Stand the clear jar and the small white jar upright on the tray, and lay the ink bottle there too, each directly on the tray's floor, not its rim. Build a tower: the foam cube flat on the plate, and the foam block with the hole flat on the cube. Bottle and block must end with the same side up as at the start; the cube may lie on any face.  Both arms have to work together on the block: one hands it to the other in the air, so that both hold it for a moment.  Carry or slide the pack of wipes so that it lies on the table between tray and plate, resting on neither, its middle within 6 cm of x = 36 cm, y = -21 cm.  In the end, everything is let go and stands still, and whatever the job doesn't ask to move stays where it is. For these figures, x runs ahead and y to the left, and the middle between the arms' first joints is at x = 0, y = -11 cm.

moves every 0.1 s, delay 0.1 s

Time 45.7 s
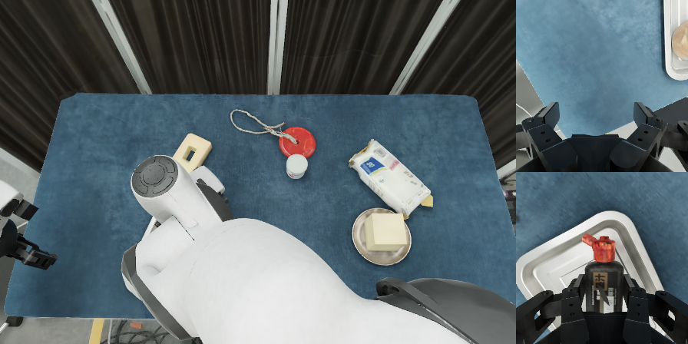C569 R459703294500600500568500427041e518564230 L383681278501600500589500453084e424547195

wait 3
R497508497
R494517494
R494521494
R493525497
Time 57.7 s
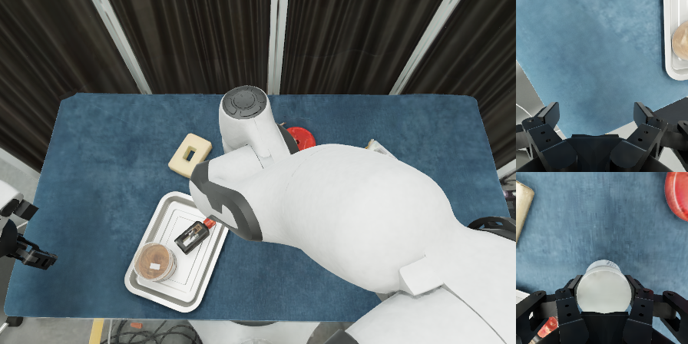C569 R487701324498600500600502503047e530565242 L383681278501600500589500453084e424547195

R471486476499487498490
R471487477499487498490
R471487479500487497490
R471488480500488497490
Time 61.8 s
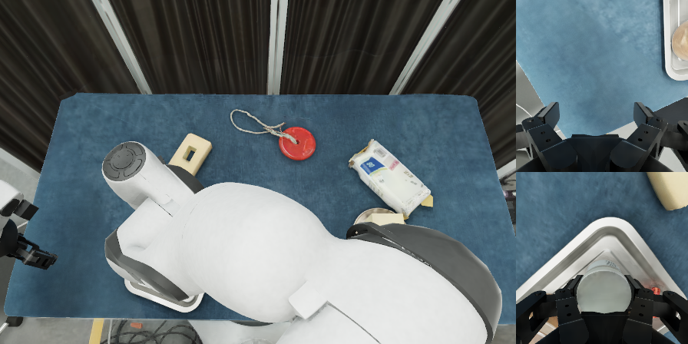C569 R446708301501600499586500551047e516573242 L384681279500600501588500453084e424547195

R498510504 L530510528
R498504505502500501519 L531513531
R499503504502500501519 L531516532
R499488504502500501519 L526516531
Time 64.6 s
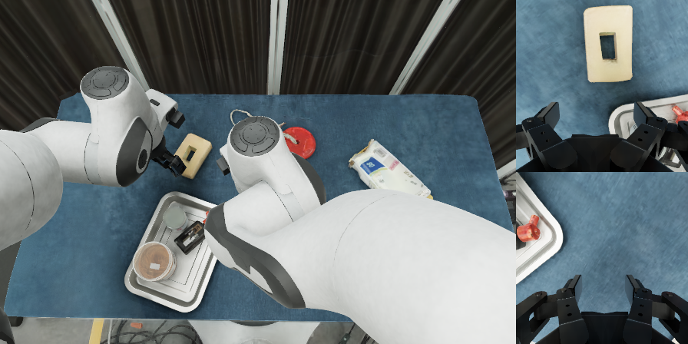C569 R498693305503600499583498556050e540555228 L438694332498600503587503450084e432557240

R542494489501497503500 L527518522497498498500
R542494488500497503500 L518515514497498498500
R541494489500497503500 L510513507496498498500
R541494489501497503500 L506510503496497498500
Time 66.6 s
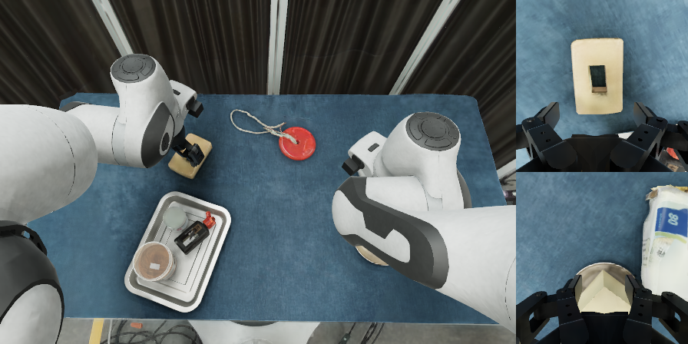C569 R558692305503600498578499563050e554550221 L446699339500600500588500452084e435563248

R534497489502498503500 L500498498
R534497490502497503500 L500498498
R534497491502497503500 L500498498
R534497492502497503500 L500498498
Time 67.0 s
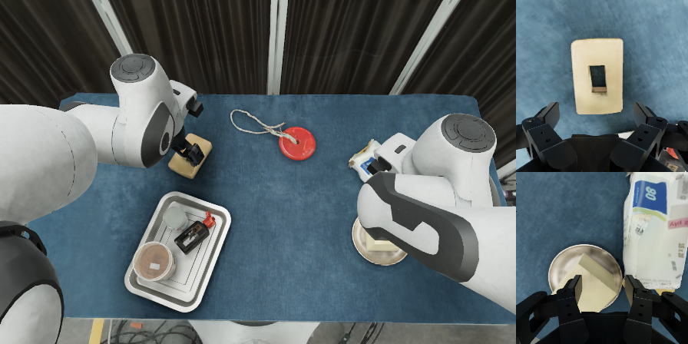C569 R570692304503600498577499564050e557550220 L446699339500600500587500452084e435563248

R534497494502497503500 L500499498
R534497496502498503500 L500500498
R534498497502498503500 L500500498
R534499498502498503500
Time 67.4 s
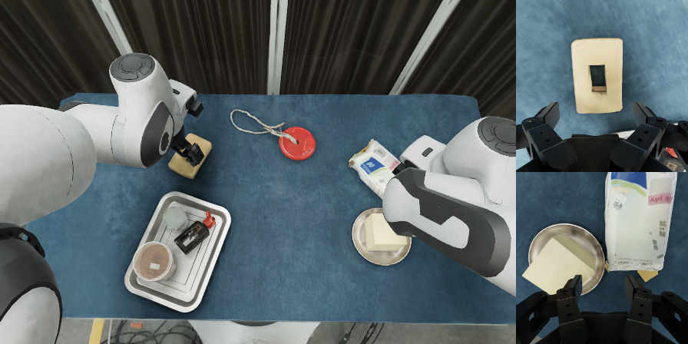C569 R581691303503600499576498565050e559550220 L446699339500600500587500452084e435562248

R523501498501498503500
R520503498501498503500
R517505499500498503500
R516506499500497503500
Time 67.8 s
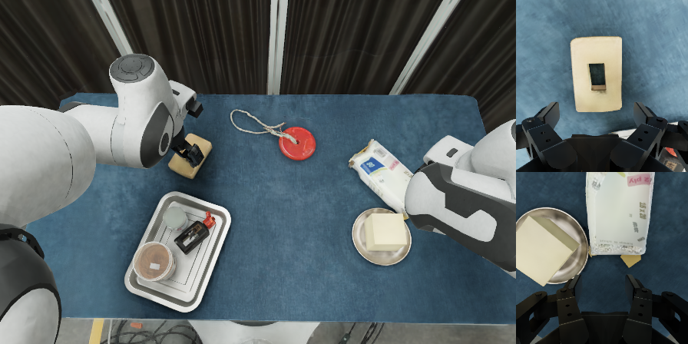C569 R590690303503600500575498566050e561551220 L446699338500600500587500452084e435562248

R514506499500498503500
R511509498500498503500
R508510498500498503500
R505512498500498503500
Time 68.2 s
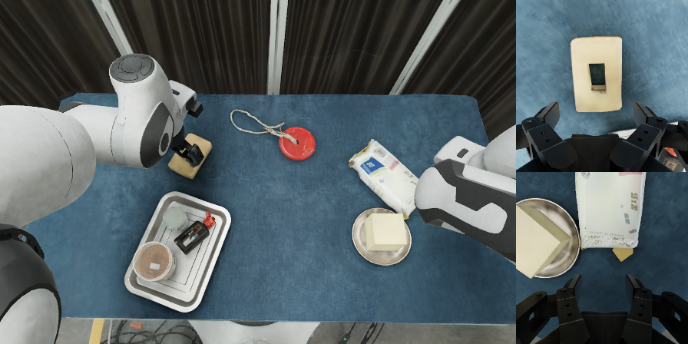C569 R595691303503600500574498567050e562551222 L446698338500600500587500452084e435562248

R505512499500498503500
R505512499
R506512500
R505510500
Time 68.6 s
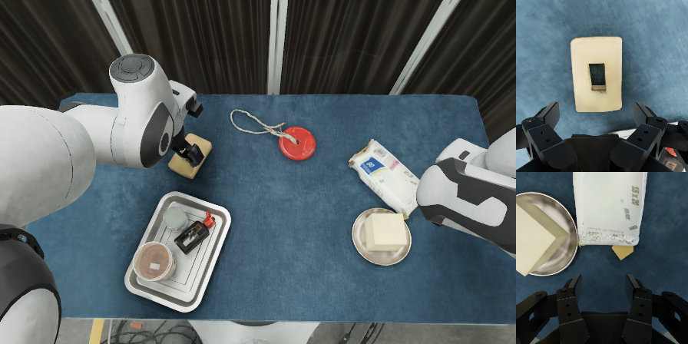C569 R596693303502600498574500568050e562552224 L446698338500600500587500452084e435562248

R503508500
R502506500
R501504500
R500503500
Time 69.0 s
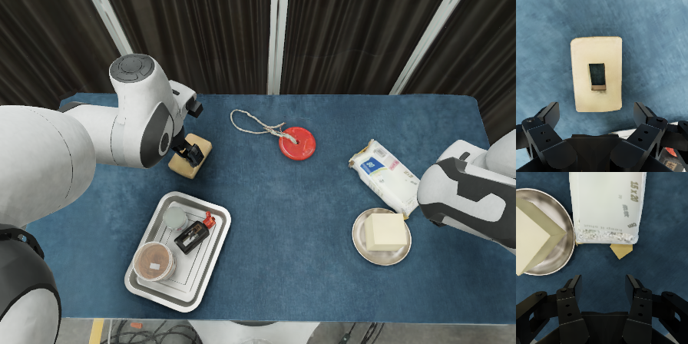C569 R597694303501600498574500568050e563553226 L446698338500600500587500452084e435562248

R500503499
R500502499
R499502498
R498501498
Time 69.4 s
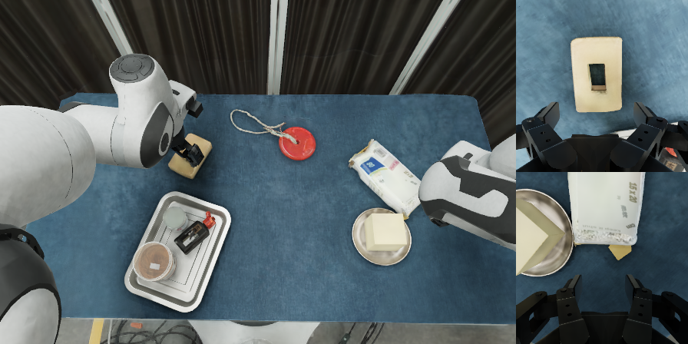C569 R598695303500600499573500568050e563553226 L446698338500600500587500452084e435562248

R498500499
R498500499
R498500499
R498500499
R498500499
R498499499
hold
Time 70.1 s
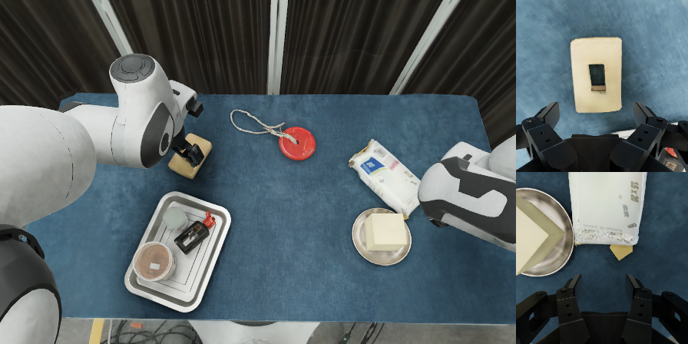C569 R597696303500600499573500568050e563553226 L446698338500600500587500451084e435562248

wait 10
R501508502
R502518504500499500500
R502528505
R502537505
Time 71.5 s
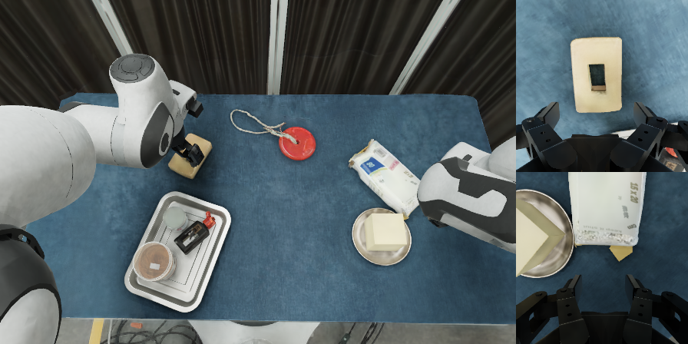C569 R597696303500600500573500568050e563553227 L446698338500600500587500452084e435562248

R502543505
R502546505
R498536509
R495524514
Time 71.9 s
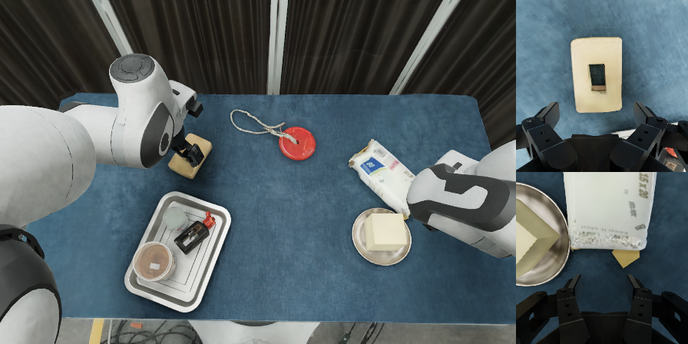C569 R597705303500600501573499568050e563556233 L446698338500600500587500452084e435562248

R492513522499498500500
R491507528500497500500
R488506533500495500500
R484508535499494500500
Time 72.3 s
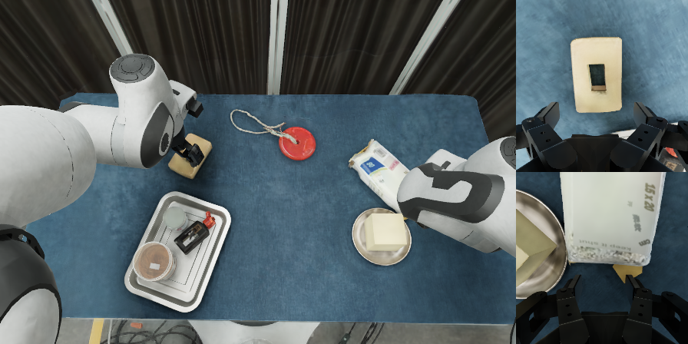C569 R594707307501600502571498571050e563559237 L446698338500600500587500452084e435562248

R479510533498497500500
R476511532497500500500
R471512529497505500500
R468512528497509501500
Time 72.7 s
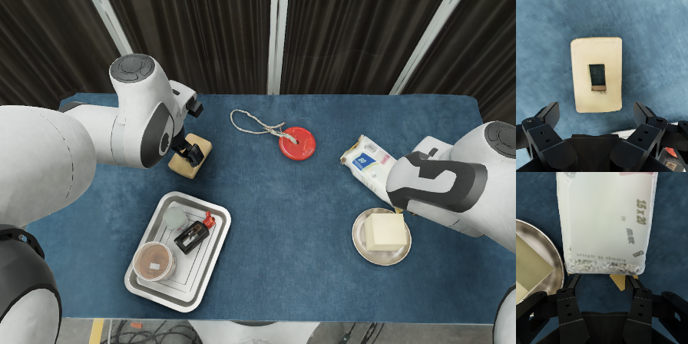C569 R589706314501600503569498573050e561560239 L446698338500600500587500452084e435562248

R467512527497512501500
R467511526497514501500
R468511527497515500500
R468511528497516500500
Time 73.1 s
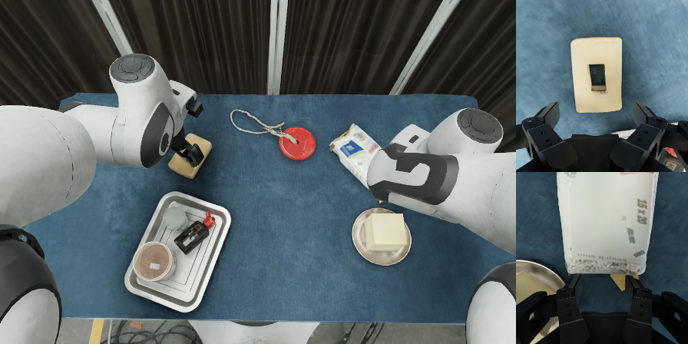C569 R580707320501600502576498565050e558561242 L446698338500600500587500452084e435562248

R469511529497516500500
R471511530497516500500
R474511530497516500500
R476511531498516500500
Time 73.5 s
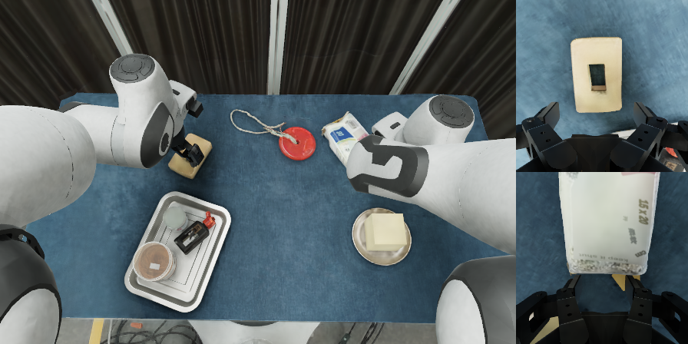C569 R570706326500600502584499554050e554563244 L446698338500600500587500452084e435562248

R480511529498515500500
R483511527498513500500
R489512522497510500500
R495512518497506500500
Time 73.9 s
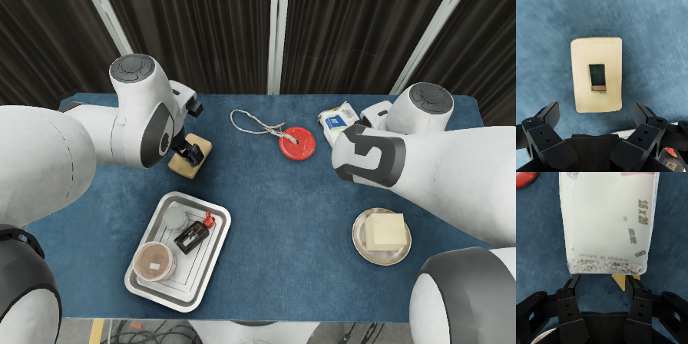C569 R563706332500600502590499543050e551565247 L446698338500600500587500452084e435562248

R499511514497504499500
R500511511498503499500
R503508503498503499500
R505504496498503499500
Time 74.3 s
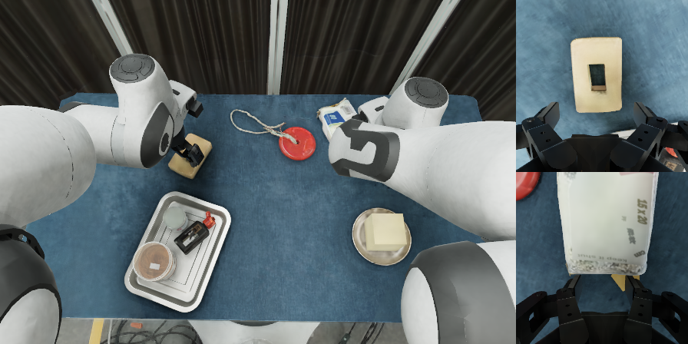C569 R562707334500600501591499541050e550566248 L446698338500600500587500452084e435562248

R503482497498503499500
R500461498498502500500
R492455503498505500500
R486456508498508500500
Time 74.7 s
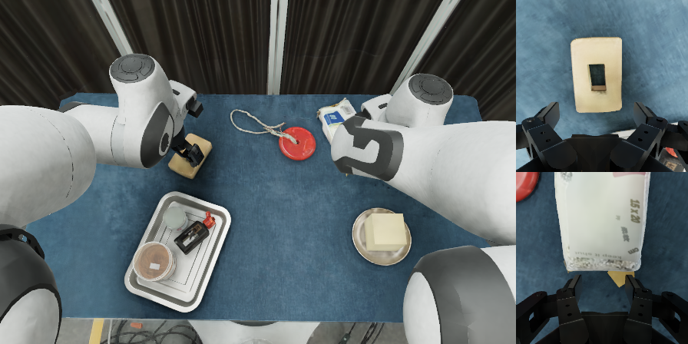C569 R563703334500600502592500539050e550564246 L446698338500600500587500452084e435562248

R484471511498515499500
R485487512497521498500
R487500513496525497500
R489507514496527497500
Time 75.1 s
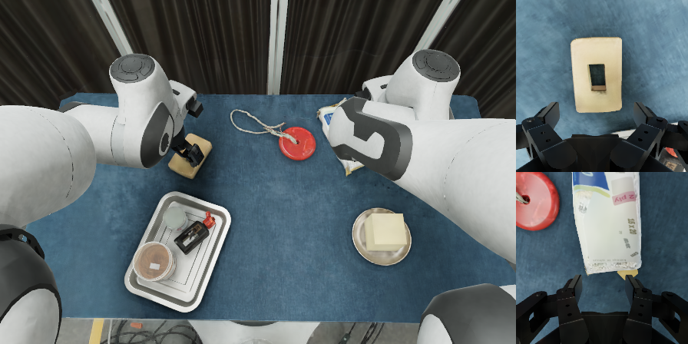C569 R557692337498600503597502525050e549560241 L446698338500600500587500452084e435562248

R490509517496527497500e493513518
R490510519496528497500e493515520
R490511520496528498500
R490511521496528498500
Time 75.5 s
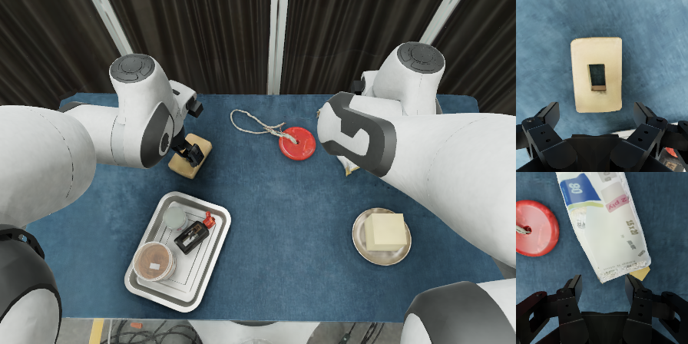C569 R552691340498600502600502498050e547561242 L446698338500600500587500452084e435562248

R488511521497528498500
R487511521497528498500
R486511521497528498500
R486511520497528499500
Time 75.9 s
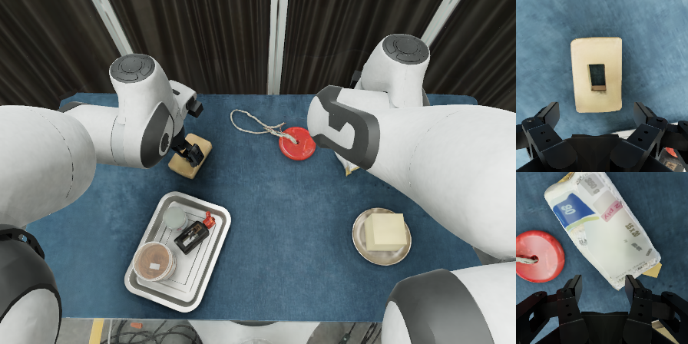C569 R548692344499600502596502471050e544564244 L446698338500600500587500452084e435562248

R486511521497529499535
R487511521497529499535
R487511521496529499534
R487511521497529499523
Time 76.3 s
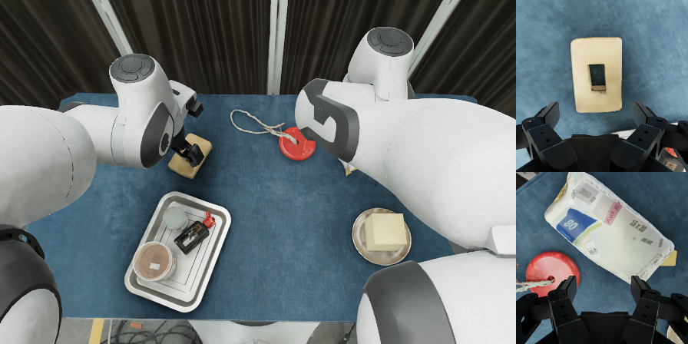C569 R543692348499600502584502446068e541566247 L446698338500600500587500452084e435562248

R487511521497529499511
R486511521497529499500
R487511520497527499500
R489511519497524498500
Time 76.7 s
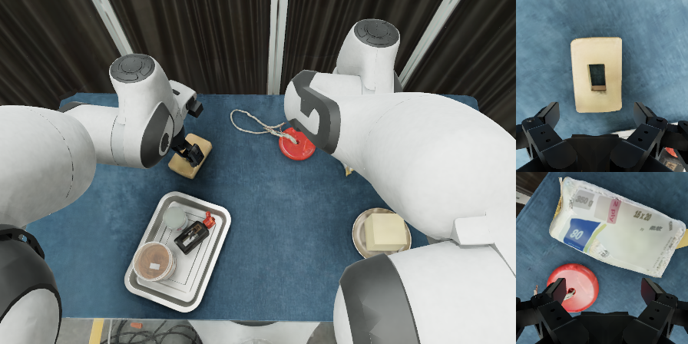C569 R539692352498600502565503424085e537569249 L446698338500600500587500452084e435562248

R491510517497521498500
R495510513497515498500
R496510511497513499500
R497510511497513499500
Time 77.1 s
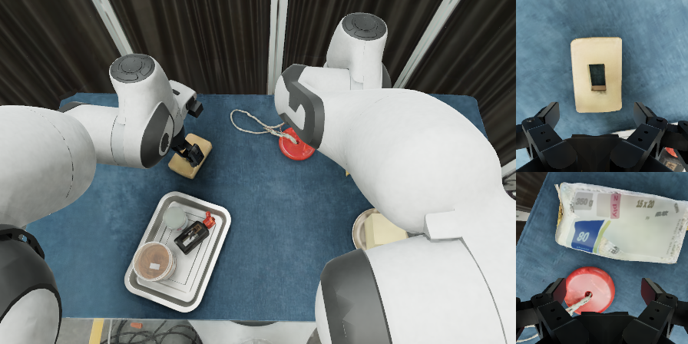C569 R535693355499600502550502414085e535571251 L446698338500600500587500452084e435562248

R496509511497514499500
R495509512497515499500
R495509511497512498500
R497510509497508498500
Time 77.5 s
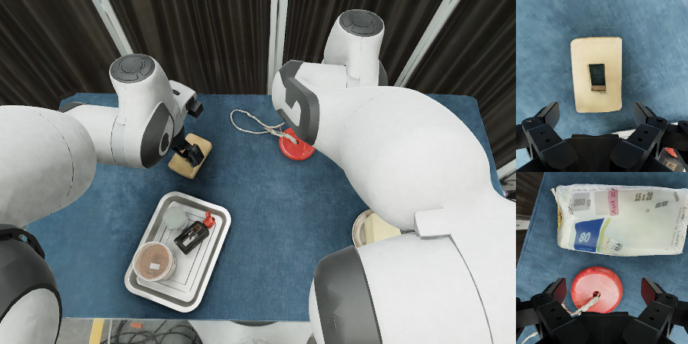C569 R534693357498600502540502408085e534573252 L446699338500600500587500452084e435562248

R499510507497505498500
R501510506498504498500
R502509505498503499500
R502509505498503499500
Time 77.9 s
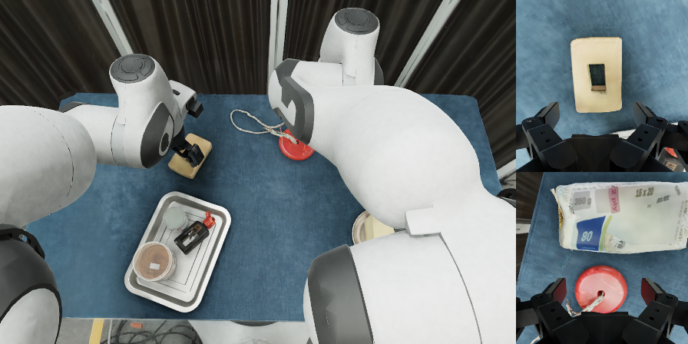C569 R533693358499600501536502407085e533574253 L446699338500600500587500452084e435562248

R501508504498502499500
R501507504
R500504503
hold
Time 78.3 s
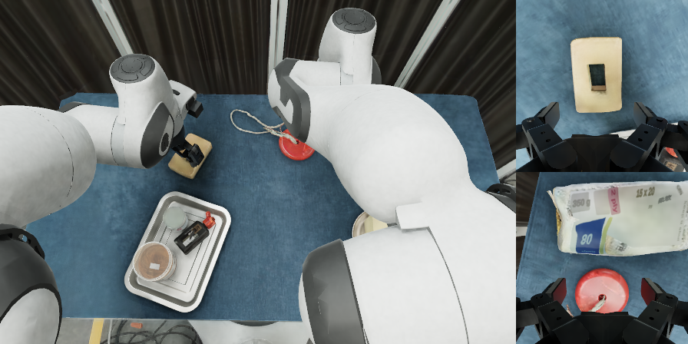C569 R533695359500600500535500406085e532576254 L446699338500600500587500452084e435562248

hold
R501497499
R501497498
R501497498
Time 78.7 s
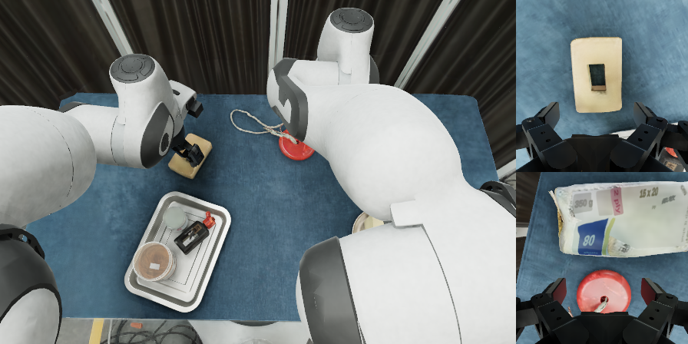C569 R533696360500600500534500406085e532577255 L446699338500600500587500452084e435562248

R500498497
R500498497
R500498497
R500498497
R499498497
R499498497
R499499497
R499500497
R499501497
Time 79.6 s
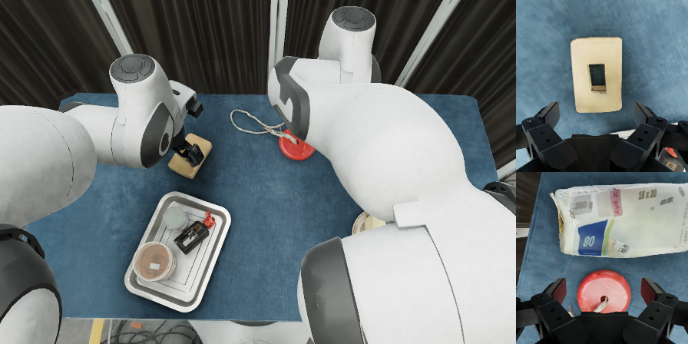C569 R534695360500600500534500406085e532576255 L446699338500600500587500452084e435562248

R499501498
hold
hold
hold
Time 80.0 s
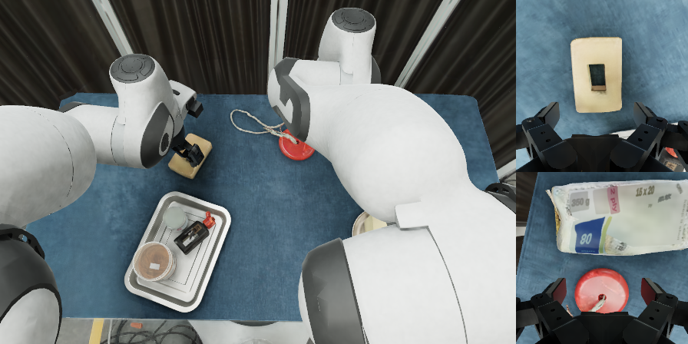C569 R533695358499600499534499406085e532576254 L446699338500600500587500452084e435562248

R501500502
R502508496500497500500
R503517490500494500500
R502527491501494500500
R502534494501495499500
R501537499501497499500
R501540504
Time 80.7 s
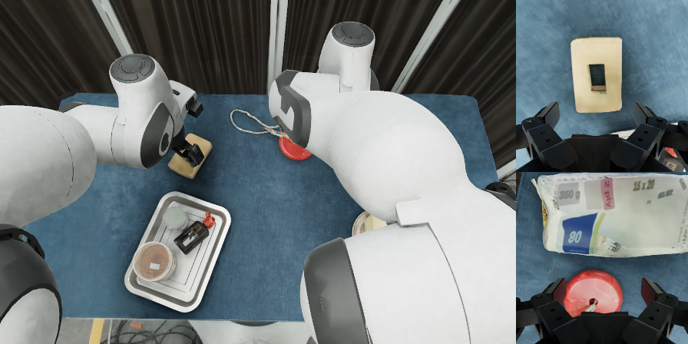C569 R534701355499600499538499408085e532577255 L446699338500600500587500452084e435562248

R507532509
R513524511
R518515516501503500500
R519509521501507500500
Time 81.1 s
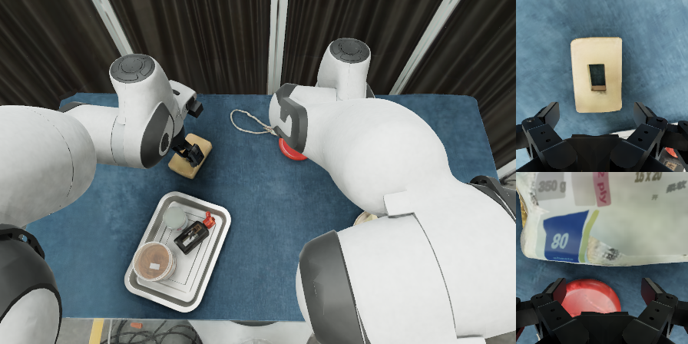C569 R535709354500600498538498408085e532580257 L446699338500600500587500452084e435562248

R519506526501511500500
R519506527501515499500
R519507526500519498500
R521508525499521498500
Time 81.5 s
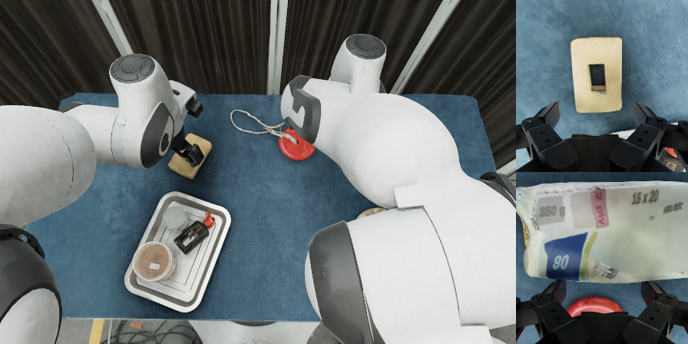C569 R541708358498600500528501404085e534581259 L446699338500600500587500452084e435562248

R523509524499521498500
R525510523499521498500
R527510522499522497500
R527510520499522497500
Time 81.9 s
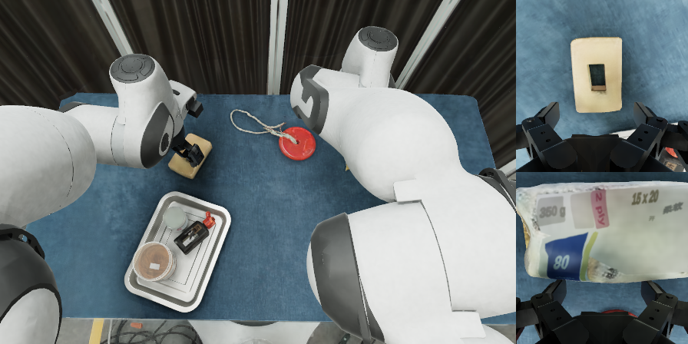C569 R546708362497600500508501400085e535584261 L446699338500600500587500452084e435562248

R527509518499522497500
R527509517499521498500
R527509515499521498500
R528508514498521498500
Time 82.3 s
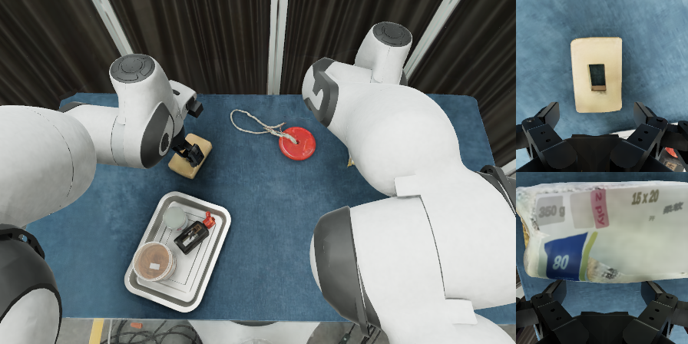C569 R553709365497600501487500401085e536586263 L446699338500600500587500452084e435562248

R527508512498521497500
R526508511498520497500
R520508510499514497500e504515509
R514508508499508497500e503513508
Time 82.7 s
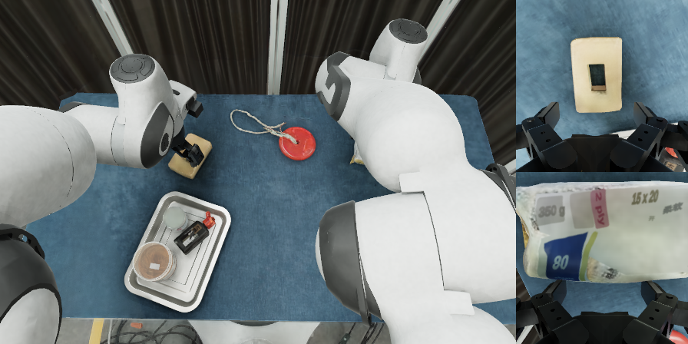C569 R560709366498600501468500405085e538588265 L446699338500600500587500452084e435562248

R508508507499504498500
R506508507499502497500
R498505509499501497500
R492501511499501497500
